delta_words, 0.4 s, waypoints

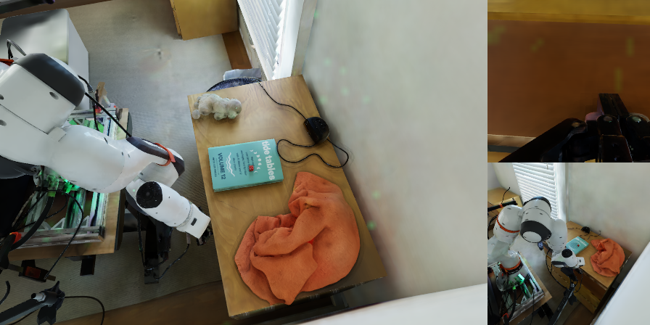R -124 1027 278, 33 95 -1, -20 8 98, 0. Camera 967, -1 89 46, 100 1 0

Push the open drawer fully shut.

R left 25 up 19 away 2 ccw 1 tipright 1 open 40
